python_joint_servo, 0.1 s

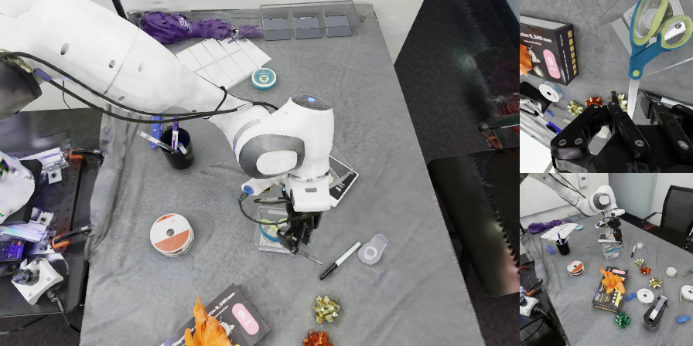R joints -2 50 -9 -80 -29 129 56, 712 -209 116, -4 -49 -87, 72 59 -36, 36. Camera 609 -408 894, 3 45 -89, 100 -7 0
arm.servo_j([-0.031, 0.881, -0.158, -1.400, -0.508, 2.249, 0.984])
arm.gripper.move(0.036)

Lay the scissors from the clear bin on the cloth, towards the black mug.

arm.servo_j([-0.040, 0.928, -0.160, -1.370, -0.501, 2.294, 0.998])
